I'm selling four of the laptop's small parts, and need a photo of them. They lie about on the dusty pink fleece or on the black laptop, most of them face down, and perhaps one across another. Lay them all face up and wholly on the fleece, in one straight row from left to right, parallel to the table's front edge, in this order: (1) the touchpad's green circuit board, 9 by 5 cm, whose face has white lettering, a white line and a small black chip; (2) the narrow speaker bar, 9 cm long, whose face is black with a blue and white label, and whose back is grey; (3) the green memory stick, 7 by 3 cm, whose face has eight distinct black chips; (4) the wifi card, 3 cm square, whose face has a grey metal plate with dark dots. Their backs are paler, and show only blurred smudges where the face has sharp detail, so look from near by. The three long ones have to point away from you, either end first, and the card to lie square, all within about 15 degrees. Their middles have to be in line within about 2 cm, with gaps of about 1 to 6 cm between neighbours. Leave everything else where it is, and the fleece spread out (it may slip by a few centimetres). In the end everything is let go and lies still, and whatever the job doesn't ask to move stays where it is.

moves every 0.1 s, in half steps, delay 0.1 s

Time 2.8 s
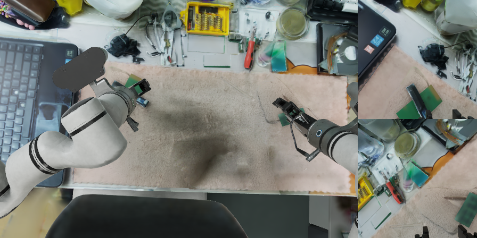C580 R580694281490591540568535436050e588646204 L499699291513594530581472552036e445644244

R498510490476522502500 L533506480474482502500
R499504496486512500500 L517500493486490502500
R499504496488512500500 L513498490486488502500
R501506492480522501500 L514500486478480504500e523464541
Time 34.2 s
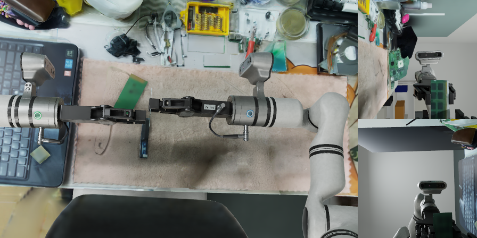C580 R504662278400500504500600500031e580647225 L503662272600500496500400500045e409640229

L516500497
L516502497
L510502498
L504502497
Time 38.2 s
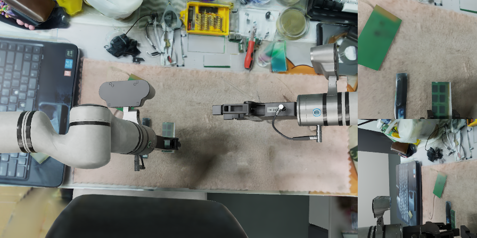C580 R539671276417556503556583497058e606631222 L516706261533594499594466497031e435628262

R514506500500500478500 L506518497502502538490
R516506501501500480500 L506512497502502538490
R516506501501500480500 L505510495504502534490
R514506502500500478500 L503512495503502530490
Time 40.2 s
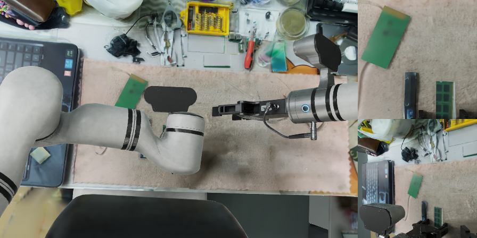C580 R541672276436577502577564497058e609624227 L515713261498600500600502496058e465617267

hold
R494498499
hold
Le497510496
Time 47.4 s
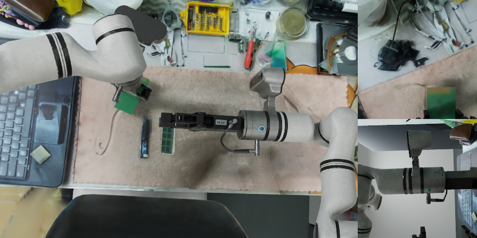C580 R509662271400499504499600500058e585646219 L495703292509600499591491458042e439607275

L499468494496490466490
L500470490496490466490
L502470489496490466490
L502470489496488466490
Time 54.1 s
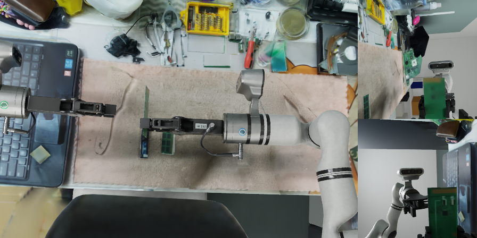C580 R500669269402519505518598499043e588645214 L484667274598516493516401493056e400632232

R480540491499500472490 L433524476512504524500
R485530494500500478490 L449518484509504519500
R485532494502500475490 L449518484507504521500
R483542493501500467490 L444522479510506527500
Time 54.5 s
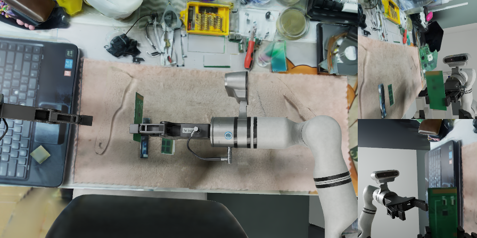C580 R497676267407536505536593497043e590645214 L474670270595531491529406485056e394626228

R478544489500498465490 L436526478513508530500
R479546493502498465490 L436526478513508528500
R479544493502498463490 L438524480511508529500e478470479
R477542494502498465490 L438524478511508529500
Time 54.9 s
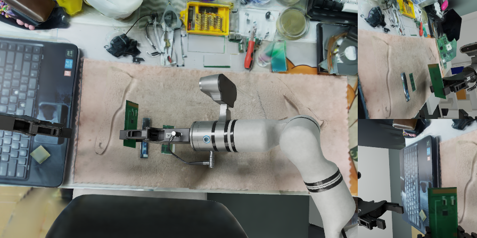C580 R492685265419558503558581495043e589644219 L461676266586550490547415475056e388619224

R477542494502498465490 L440522477511510529500
R478542491502498465490 L440524477511510531500
R479540493502496465490 L440524479511512529500
R479540493502498465490 L440524479509512529500
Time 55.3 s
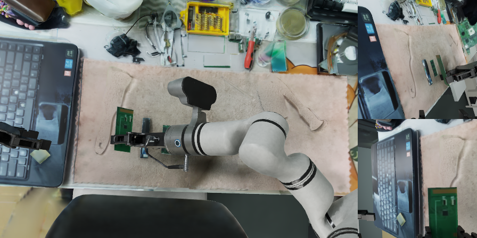C580 R489694263436577503576564495043e582644230 L449680261573567488560428465056e384612220

R481538495502498465490e445486572 L442524479509512529500
R483534495500496465490e444478578 L444522479509512529500
R490532500500496465490 L446520480509512529500
R488528498500496465490 L450518482509512529500
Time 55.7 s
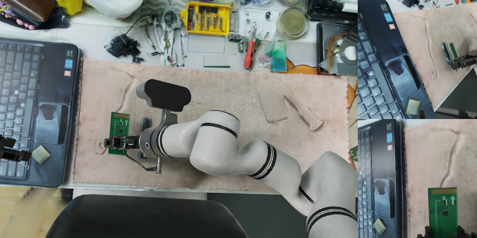C580 R486702262457590502590543494043e569641243 L438685257557581487570444455056e382606218

R489522496500496465490e421464560 L457516485506514527500
R491518495500498465490e421454560 L461514486506514527500
R496516499500496465490 L470510491507514529500
R496512499500496465490 L476508492507514529500
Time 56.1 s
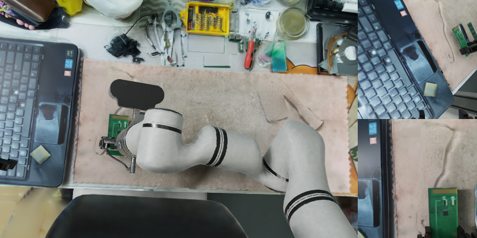C580 R486707262481598501598519495043e553634253 L431687254538592487575461446056e381601218

R495510497499498468490 L481506495506516527500
R495510497499498472490 L481506497505518528500
R496504501501498484490 L490504500503512516500e503504518
R494504501 L489502498503510516500e503506518
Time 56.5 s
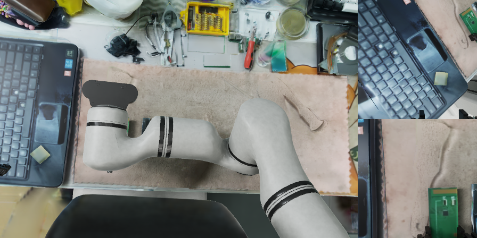C580 R485709261499600500600501495043e540624259 L428689253521597487574476437056e381598222

R498512500e496478513 L487504494504512522500
R500510500e499474516 L491504497503512516500
R499506504 L490504500503512516500
R499510506 L487504496502512522500
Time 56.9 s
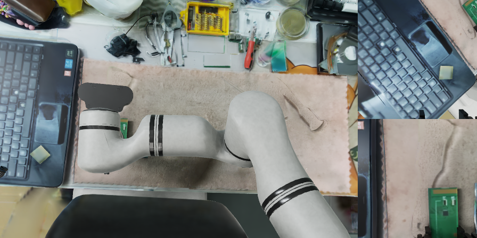C580 R485711261499600500600501495043e537620261 L425690253507599488573486433056e381599227

R498510502 L493502497501512516500
R500504498e497486509 L498500502501506506500
R500502500e499484508
R499498504
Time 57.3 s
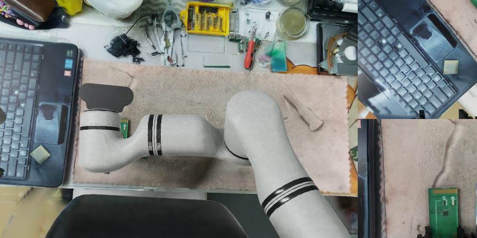C580 R485712261500600500600500495043e537619261 L424690252500599488570492429056e383600231

hold
hold
hold
hold
R500500500500500500515 L520508499500500500489
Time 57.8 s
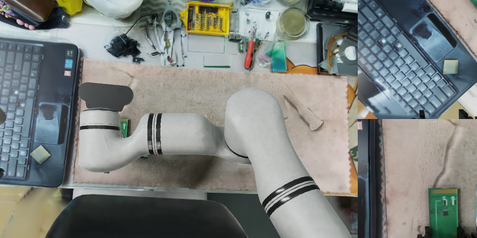C580 R485712261499600500600501495043e537618262 L424690252500599488570492429056e383601232

R500500500500500500515 L540514498500500500489
R500498500500500500513 L546514499500502498493
Re498478511 L538512500
R500474500e499462518 L528508499
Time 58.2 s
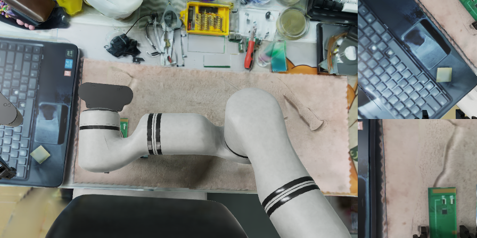C580 R486712261500600500600500495056e537616262 L432693252500599488571491430046e386605236

R498448502 L522506500
R511438502 L518506501
R520440501 L516506499
R531450501 L514504500
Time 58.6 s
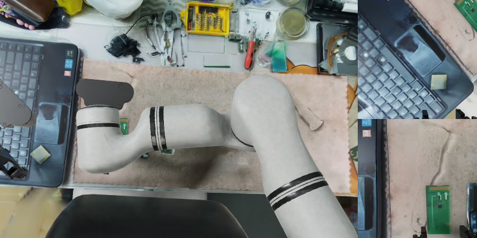C580 R487701261499600500600501495056e539610266 L436694252500599488570491429046e388608239

R533462501e530462521 L512504500
R533472501e528464520 L510504500
R518484501 L506502499
R516490499 L504500499
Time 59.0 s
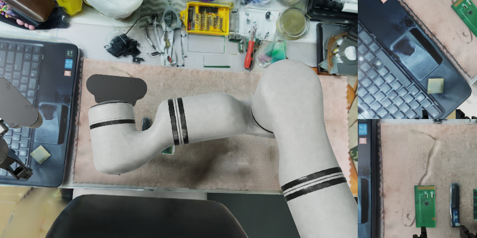C580 R492695261499600501600501495056e544605269 L438694251500599488570491429046e389610241

R520492497 L504502501
R522492498 L506502501
R520494497 L504502499
R517494495 L502502500
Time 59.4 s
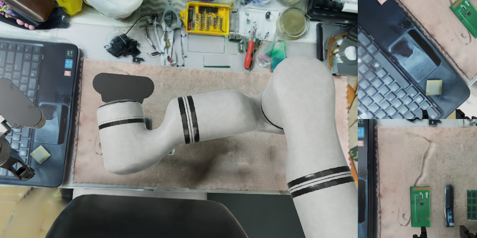C580 R495693261499600501600501496056e546604270 L439695251500599488570491429046e390610241

R518494497 L502502500
R518494497 L504500501
R514496498
R508498497
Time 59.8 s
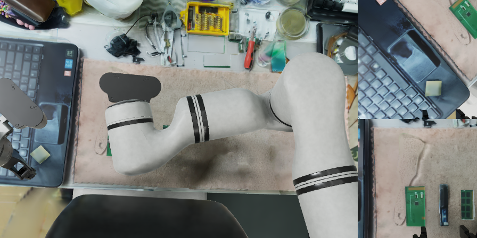C580 R497692261499600501600501496056e549603271 L439695252500599488570491429046e390611242

R505500495
R503500495
R503500495
R503500495
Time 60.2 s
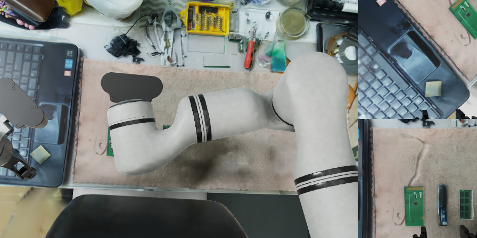C580 R497692261499600500600501495056e549603271 L439695252500599488570491429046e390611242

hold
hold
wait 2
L509510507502500500500
L516520514506500499500
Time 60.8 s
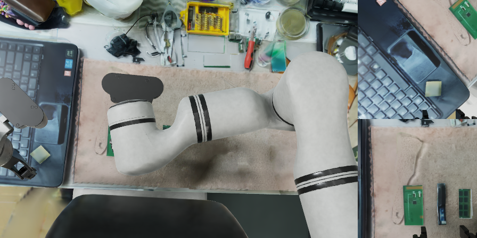C580 R498692261500600500600500495056e549602271 L440695252500599488570492429046e391612242

L521526517508502499500
L519528517508502499500
L516526514508502499500
L512524510510500498500
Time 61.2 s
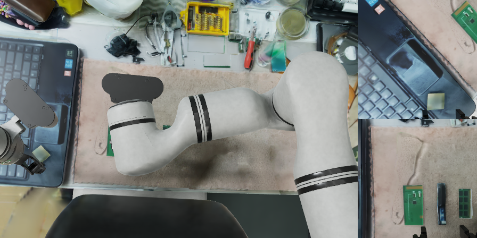C580 R498692260500600500600500495056e549602271 L443701255500600494569495428046e393616242

L507520505508500497500
L507518503508502497500
L504516501508502499500
L504516497
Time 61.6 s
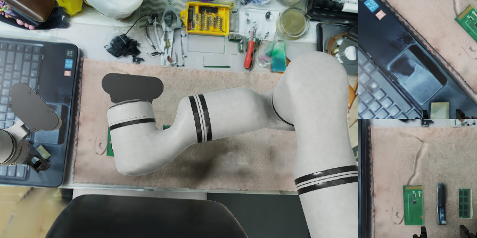C580 R498692260500600500600500495056e549602271 L444705256501600499569499428046e393618240

L502510500
L500508500
L500510500
L500510498
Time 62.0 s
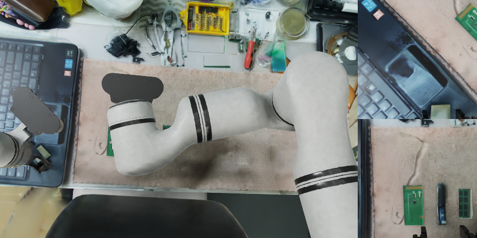C580 R498692260500600500600500495056e549602271 L444707256501600500569499427046e393620239

L500508500
L500506500
L502506500
L502504500
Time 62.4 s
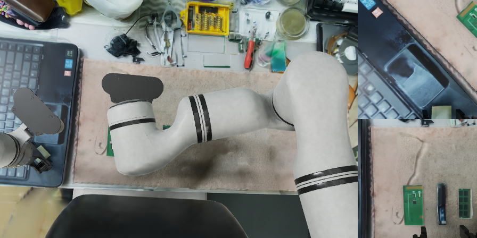C580 R498692260500600500600500495056e549602271 L444708256501600500569499427046e393620238

hold
hold
hold
L500502500502500500487
L500502500502500500487
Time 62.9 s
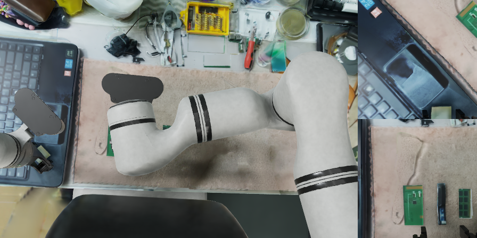C580 R498692260500600500600500495056e549602271 L445708256502600500569499427043e393621238

L498502502500500500491
L495502505
L494502503
L496500503
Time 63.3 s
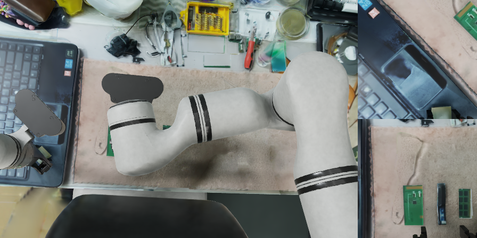C580 R498692260500600500600500495056e549602271 L445708256502600500568498427033e393621238

L496500503
L496502503
L496502503
L494500503
L494500503
L496502503
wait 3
L496502503
L496502503
L496502503
L496502503
L496502503
L496502503
L496502503
L496502503
L496502503
L496502503
L496502503
L496502503
L496502503
L496502503
L496502503
L496502503502498502491
L496502503502498502491
L496502503500500500494
L496502503500500500495
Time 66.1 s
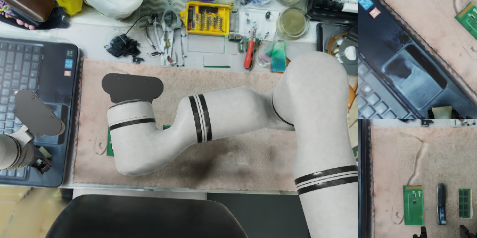C580 R498692260500600500600500495056e549602271 L445708256502600500568498427030e393621238

L496502503500498502495
L496502503500498502505
L496502503
L496502501
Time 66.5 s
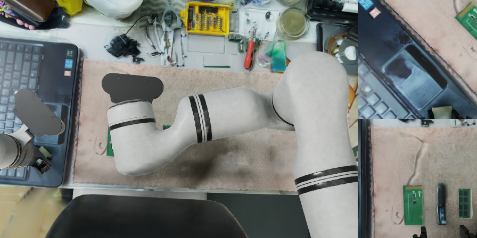C580 R498692260500600500600500495056e549602271 L445708256502600500569498428030e393620238

L496468501
L496434503
L501448504
L498482502
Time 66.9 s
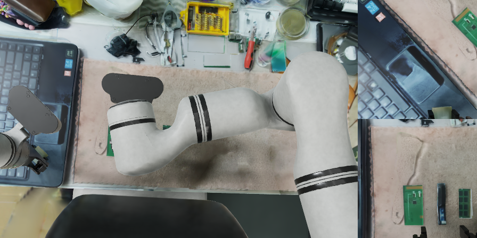C580 R498692260500600500600500495056e549602271 L444700256502600500569499428030e393618240

hold
hold
hold
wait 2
R505498503499500508490 L507490503501504492500
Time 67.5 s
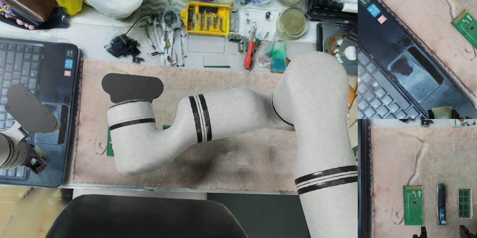C580 R498692260500600500600500495056e551603271 L444700256502600500569499428030e392616240

R507494505501500516490 L515482506499508484500
R512492512501500518492 L520484509499508482500
R512492510501502518500 L522490511499508484500
R512492510501502518500 L524492512501506484500
